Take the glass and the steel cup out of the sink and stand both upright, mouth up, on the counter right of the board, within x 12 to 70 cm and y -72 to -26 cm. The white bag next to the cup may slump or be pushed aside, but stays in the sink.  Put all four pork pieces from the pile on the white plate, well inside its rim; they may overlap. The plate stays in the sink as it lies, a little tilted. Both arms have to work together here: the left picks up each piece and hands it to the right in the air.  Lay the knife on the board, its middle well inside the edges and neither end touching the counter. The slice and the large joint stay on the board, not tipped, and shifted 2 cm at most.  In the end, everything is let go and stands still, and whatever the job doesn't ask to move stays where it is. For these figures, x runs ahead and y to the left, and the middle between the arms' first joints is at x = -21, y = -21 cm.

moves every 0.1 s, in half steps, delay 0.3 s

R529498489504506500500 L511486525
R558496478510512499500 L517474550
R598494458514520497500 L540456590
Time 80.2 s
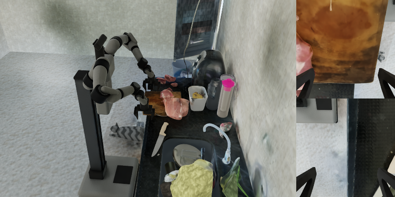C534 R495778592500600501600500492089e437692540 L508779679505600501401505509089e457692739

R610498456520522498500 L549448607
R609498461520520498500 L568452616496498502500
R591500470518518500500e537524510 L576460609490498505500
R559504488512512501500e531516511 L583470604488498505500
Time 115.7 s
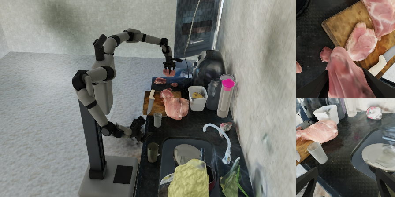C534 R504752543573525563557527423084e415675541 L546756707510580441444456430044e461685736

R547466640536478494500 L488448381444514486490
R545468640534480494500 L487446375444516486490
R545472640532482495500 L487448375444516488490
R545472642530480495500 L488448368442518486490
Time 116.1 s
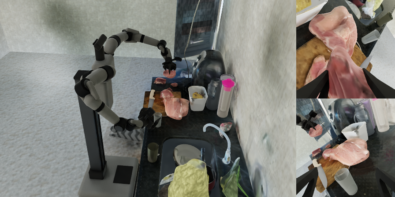C534 R513746567563505578569542441084e418681538 L544745685511556418434443452044e459685738

R541474641530480495500 L486448367444518486490
R539476639530482495500 L487450373446516487490
R530480617526484495500 L487456397455514491490
R526482594522486498500 L489464415463512492490
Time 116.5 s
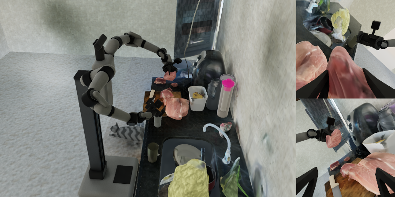C534 R522742594552486584577551461084e425695536 L543734660505520402423438483044e462692737

R520496554512494501500 L492476446475508495490
R513498533508498499500 L496480466484506498490
R507498513 L501486486490502499490
R506502501 L504490498494500499490
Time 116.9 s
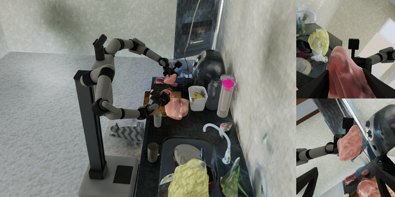C534 R528736620540468586582554482084e437713538 L540726637495488401418443511044e470703733

R506502495 L500494500
R504502496 L500494500
R504502498 L502494500
R504502498 L502494500
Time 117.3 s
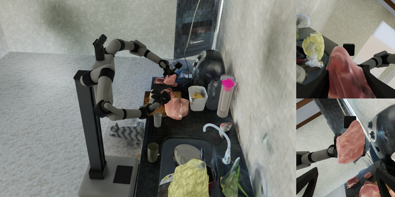C534 R529735623539465585583554484084e439716539 L540725634493483402418444515044e471706731

L500496500
hold
hold
hold
hold
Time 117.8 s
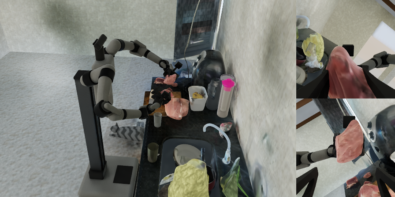C534 R530736623539466585583554484084e439717540 L540725634493482402418445516044e471706731

R515492525
R529484547500500498500
R528474561
R526470558
R523470548
R518476540
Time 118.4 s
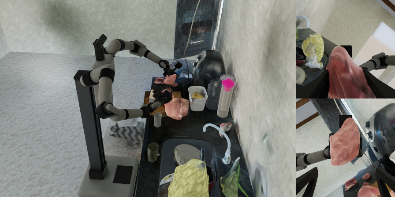C534 R533736628541466585582555483084e442720541 L540725634493482402418445516044e471706731

R510484523
R503490508
R500494500
hold
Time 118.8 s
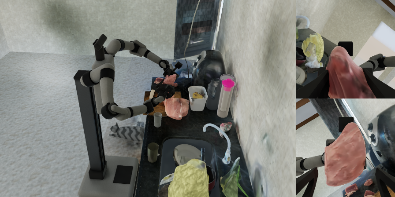C534 R537732637540465585582554483084e447724545 L540725634493482402418445516044e471706731

R500496500
R500496500
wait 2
R500498500500500498460
R500498502500500498460
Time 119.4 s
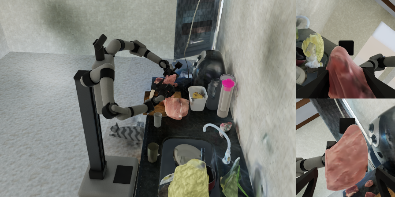C534 R537731638540465585583554484084e448724545 L540725634493482402418445516044e471706731

R500498500500500500460
R500500500500500500460
R500498500500500500460
R500498500500500500460
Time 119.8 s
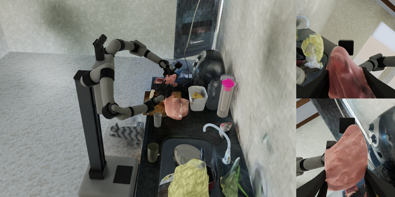C534 R537731638539465585583553483046e448724545 L540724634493481402418445516044e471706731

R500500500500500500460
hold
hold
hold
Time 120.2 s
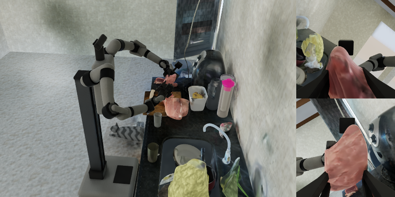C534 R537731638539465585583553483042e448724545 L540724634493481402418445516044e471706731

hold
L500500500500500500540
L500500500500500500540
L500500500500500500536
L500500500500500500515
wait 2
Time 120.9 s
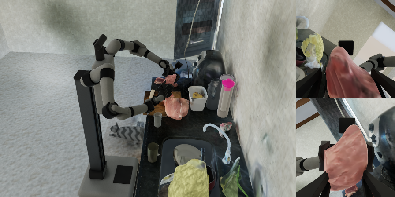C534 R537731638539465585583553483042e448724545 L540724634493481402418445516075e471706731

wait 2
R489510471 L503506530
R478522442 L504512558
R497542398481514510490 L504532598518496500500
R515550378466526518490 L498544619534494502500
